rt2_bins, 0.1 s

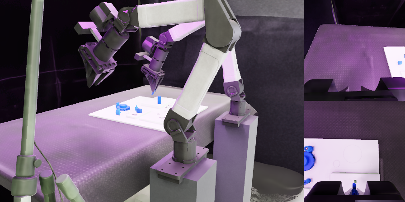R 398 -240 75, 45 0 -90, 2 -100 1, 10. L 311 266 199, 75 -1 -67, 0 -100 1, 28. Camera -328 951 382, 51 -82 -25, -85 -53 0

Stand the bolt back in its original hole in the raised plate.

0 128 128 127 128 128 128 255 128 128 128 128 128 128 161
